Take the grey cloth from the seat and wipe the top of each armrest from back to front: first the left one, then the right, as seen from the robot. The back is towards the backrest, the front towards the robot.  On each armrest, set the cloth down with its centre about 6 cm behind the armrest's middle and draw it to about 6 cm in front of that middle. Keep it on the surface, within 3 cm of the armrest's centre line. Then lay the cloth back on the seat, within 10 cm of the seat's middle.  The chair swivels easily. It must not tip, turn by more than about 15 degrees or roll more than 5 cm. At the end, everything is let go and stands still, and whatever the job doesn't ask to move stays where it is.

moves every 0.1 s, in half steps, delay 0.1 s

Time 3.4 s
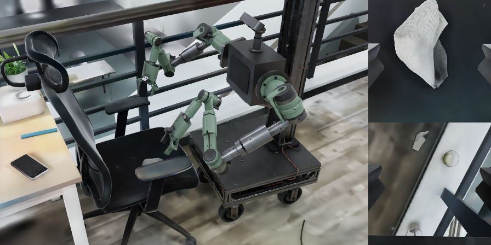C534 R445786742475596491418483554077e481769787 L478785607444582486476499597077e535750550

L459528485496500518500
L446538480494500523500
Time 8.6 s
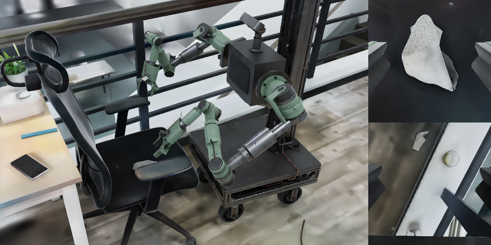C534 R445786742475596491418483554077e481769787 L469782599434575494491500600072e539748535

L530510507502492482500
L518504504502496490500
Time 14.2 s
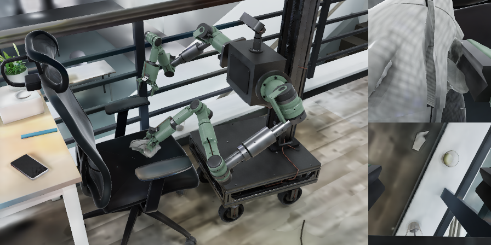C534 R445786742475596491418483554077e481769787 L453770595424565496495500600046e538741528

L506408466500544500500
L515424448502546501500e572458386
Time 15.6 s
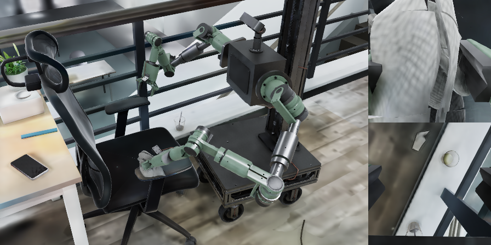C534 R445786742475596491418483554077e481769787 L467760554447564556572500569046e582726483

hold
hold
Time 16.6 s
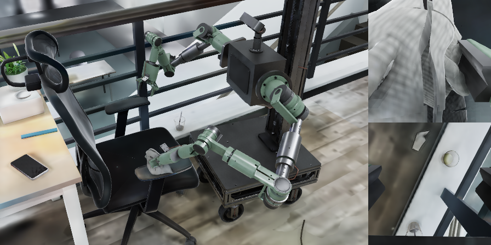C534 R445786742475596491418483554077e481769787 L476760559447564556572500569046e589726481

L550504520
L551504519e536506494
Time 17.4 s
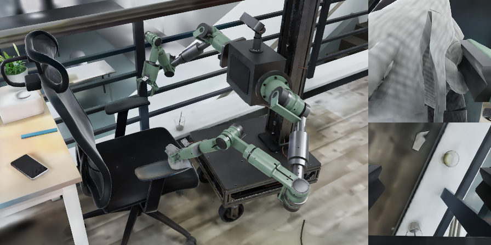C534 R445786742475596491418483554077e481769787 L495760567447564556573500569045e603724478

hold
hold
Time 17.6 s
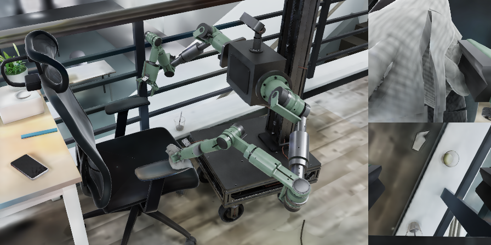C534 R445786742475596491418483554077e481769787 L496760568447564556573500569045e603724478

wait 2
L499484502
L499470502
L478452524
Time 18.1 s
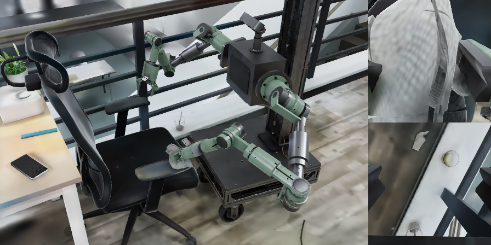C534 R445786742475596491418483554077e481769787 L496759568448564556573499569045e602724478

L458440546
L435456572501498504500
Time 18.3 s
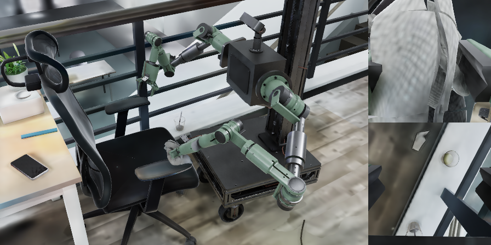C534 R445786742475596491418483554077e481769787 L493754570448565555572499569045e596723479

L421478588501494504500e369542555
L422488597499496502500e366544570
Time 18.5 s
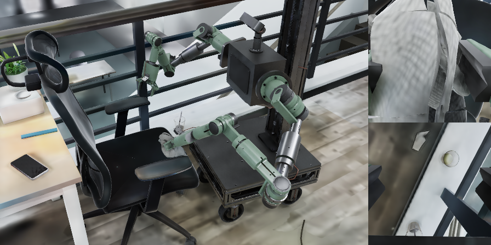C534 R445786742475596491418483554077e481769787 L486751578446564555570499571045e583726483

L420488596499496502500
L420488596501496503500
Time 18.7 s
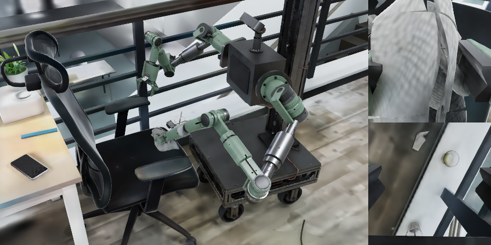C534 R445786742475596491418483554077e481769787 L475750591445564553568499573045e566730492

L423488595501496503500
L424490598501496503500
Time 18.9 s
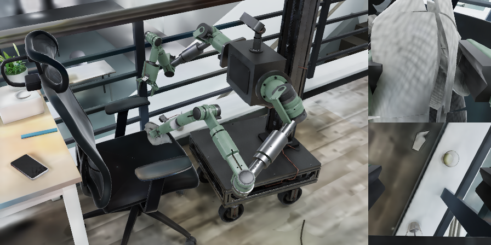C534 R445786742475596491418483554077e481769787 L469749598444564552567499574045e557731498

L426492599501496503500e411512597
L427492601501496503500e417512604
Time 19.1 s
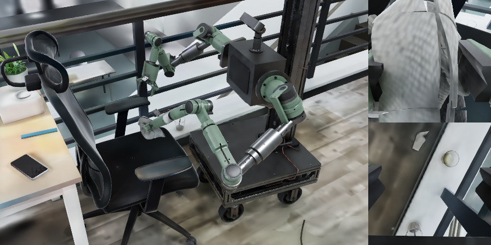C534 R445786742475596491418483554077e481769787 L460749608442563551566499575045e547731508

L426494603499496502500
L427494601499494502500
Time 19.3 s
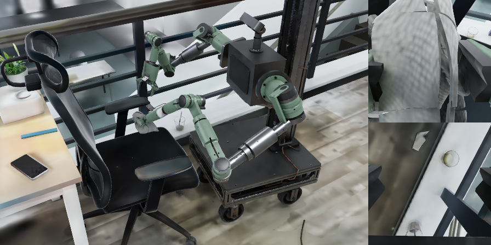C534 R445786742475596491418483554077e481769787 L452748619441563550564499577045e539732519

L429494602502494501500
L431494602502496501500
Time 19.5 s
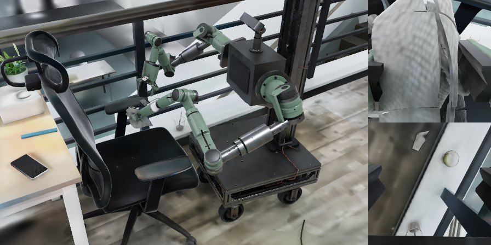C534 R445786742475596491418483554077e481769787 L444748629439563548562499579045e532731529

L433496603501496503500
L433496603501496503500e463488612
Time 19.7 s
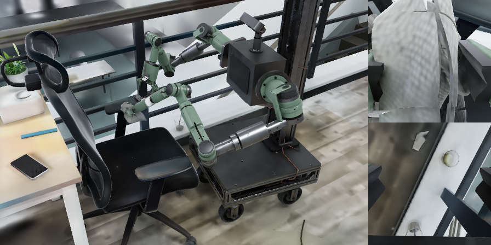C534 R445786742475596491418483554077e481769787 L436748639438563547560499580045e526729541

L433498603501494503500e468482616
L436498606501494503500
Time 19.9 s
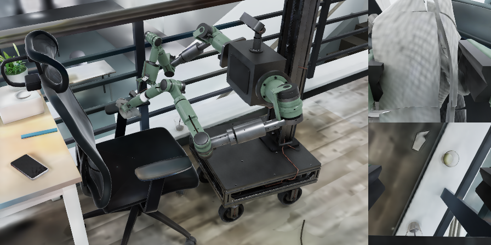C534 R445786742475596491418483554077e481769787 L429748650437562546558499581045e523727552

L435498602499494502500
L436498605501496503500
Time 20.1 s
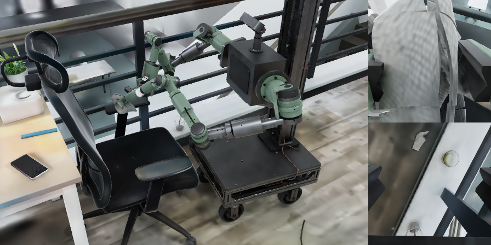C534 R445786742475596491418483554077e481769787 L421749661435562545556500583045e520724565

L436498606501496503500
L449520588502496501500
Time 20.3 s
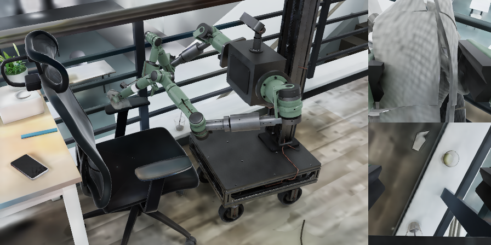C534 R445786742475596491418483554077e481769787 L414749671434561543554500584045e519719578

L463544572502496501500
L482546538e511488553
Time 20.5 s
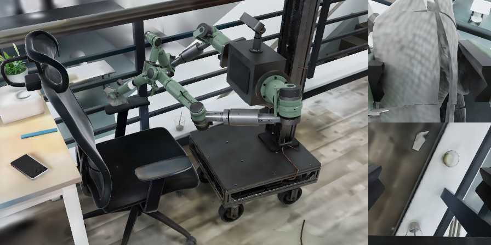C534 R445786742475596491418483554077e481769787 L409752681433560543553499585045e520716590

L500536517
L499526502
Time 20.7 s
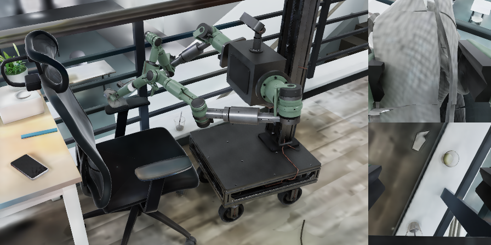C534 R445786742475596491418483554077e481769787 L408757685433560543553499585045e521715596

L499520502
L499510502
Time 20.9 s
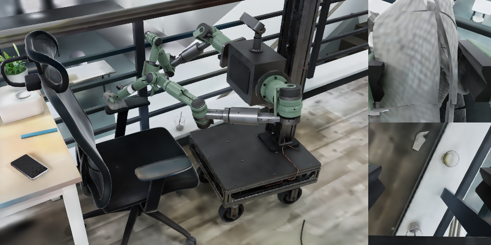C534 R445786742475596491418483554077e481769787 L407759684432560542553499585045e522716595

Le498490495
Le496488494
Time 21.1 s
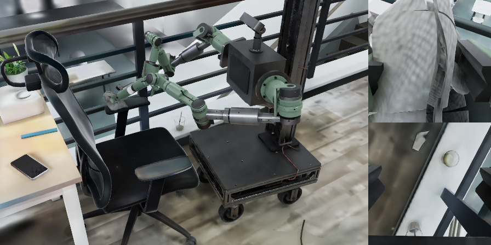C534 R445786742475596491418483554077e481769787 L407760683432560542552499585045e521716595

hold
hold
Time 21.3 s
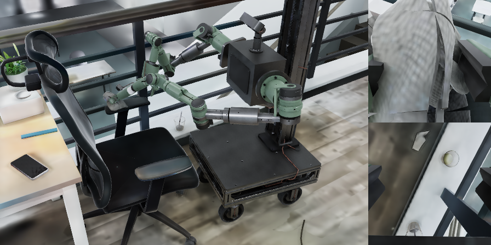C534 R445786742475596491418483554077e481769787 L407760683432560542552499585045e521715595

hold
hold
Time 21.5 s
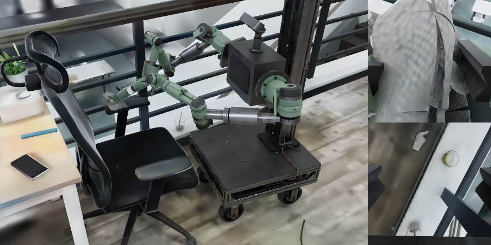C534 R445786742475596491418483554077e481769787 L407760683432560542552499585045e521715595

L514498507
L529498513
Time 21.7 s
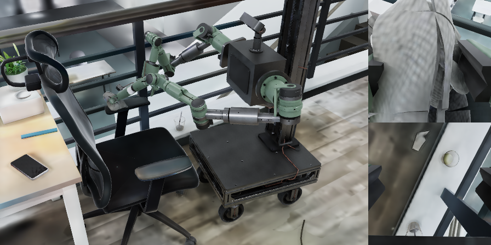C534 R445786742475596491418483554077e481769787 L407760684432560542552499585045e521716594

L541498517
L548500520
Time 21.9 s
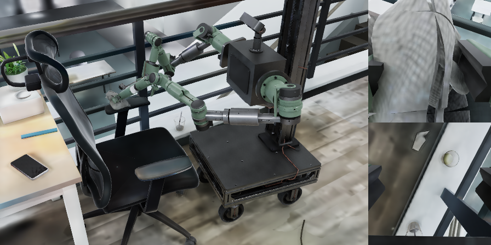C534 R445786742475596491418483554077e481769787 L411759686432560543553499585045e521717593

L549500522e494490476
L550502520e492482480
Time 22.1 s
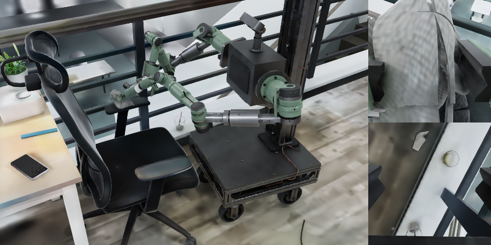C534 R445786742475596491418483554077e481769787 L417759688432560543552499585045e521717590

L550502520
L548504520
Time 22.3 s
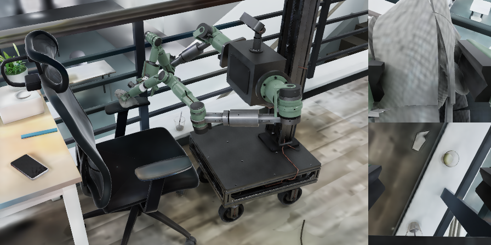C534 R445786742475596491418483554077e481769787 L423760691432560542552499585045e520716588

L549504522
L551504523
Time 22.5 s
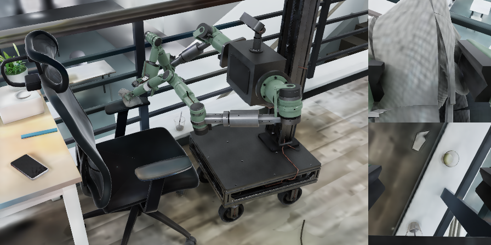C534 R445786742475596491418483554077e481769787 L427760693432560542552499585045e520717588

L544504518e497484497
L535504515e495478496
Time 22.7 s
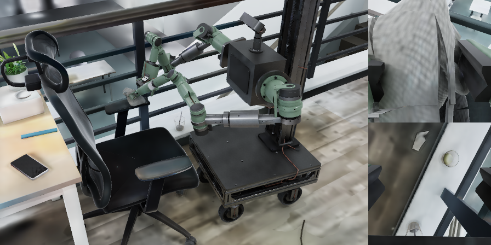C534 R445786742475596491418483554077e481769787 L433760695432560543553499585045e520717588

L517502506
L504502501
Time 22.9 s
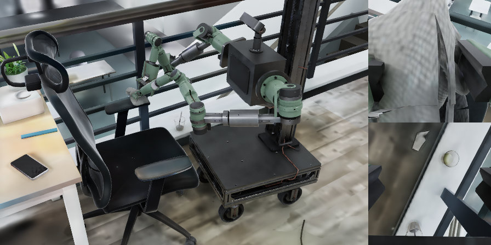C534 R445786742475596491418483554077e481769787 L436760696432560542553500585045e520715588

hold
hold
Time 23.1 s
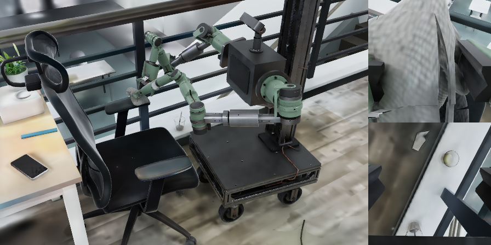C534 R445786742475596491418483554077e481769787 L436760697432560542553500585045e519715588

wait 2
L501484498
L501466496
L506454462500494500500
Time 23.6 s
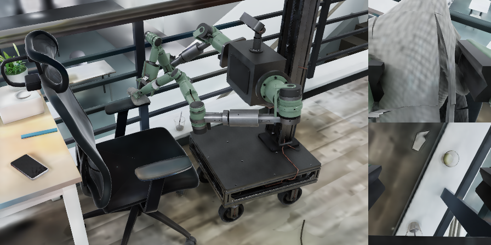C534 R445786742475596491418483554077e481769787 L437759697433561542553499585045e519713587

L510448427498488499500e487460442
L512470398498484499500e488474423
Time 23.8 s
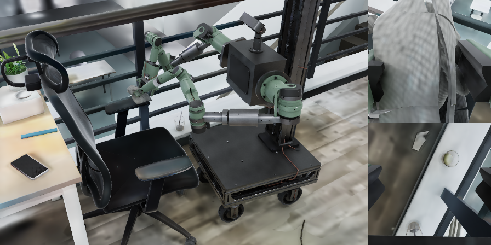C534 R445786742475596491418483554077e481769787 L438754692432561540550499586045e518711583

L511492376498482499500
L513504371498480499500
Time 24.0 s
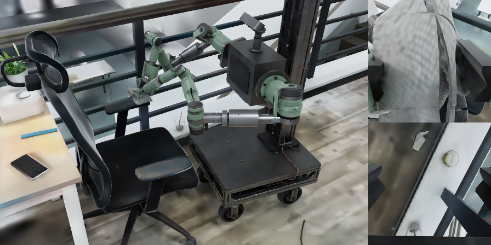C534 R445786742475596491418483554077e481769787 L440751680430562536545499589045e517708575

L514506373500480500500
L515520378500480500500
